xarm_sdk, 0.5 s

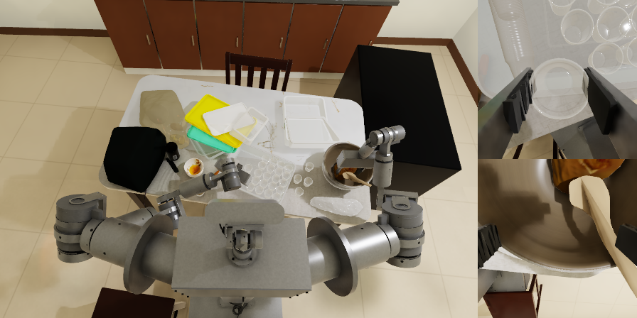R 416 -527 171, 0 0 -100, 0 -100 0, 96. L 398 11 113, 23 -14 -96, -51 -86 0, 41. Camera -197 24 1382, 48 -1 -87, 1 -100 2
right.set_servo_cartesian([416.5, -527.1, 170.6, 179.7, -0.1, -0.2])
right.set_gripper_position(850)
left.set_servo_cartesian([398.0, 10.7, 112.5, 179.7, -15.5, -30.5])
left.set_gripper_position(360)

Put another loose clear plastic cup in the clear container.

left.set_servo_cartesian([411.2, -5.9, 89.3, 179.9, -15.5, -30.5])
left.set_gripper_position(338)
